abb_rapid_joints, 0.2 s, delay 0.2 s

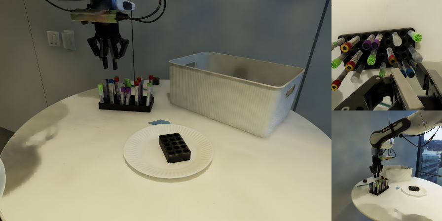R joints 11 3 0 -108 -1 112 0, 565 105 146, 0 0 -100, -19 98 0, 30. Camera -57 -355 346, 83 34 -44, 39 -92 3
MoveAbsJ [11.0,2.6,0.0,-108.3,-1.4,111.7,0.4], vmax, fine, tool0;
g_MoveTo 30.5;

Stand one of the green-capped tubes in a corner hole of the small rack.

MoveAbsJ [7.6,4.6,-3.6,-104.6,-0.8,109.8,12.1], vmax, fine, tool0;
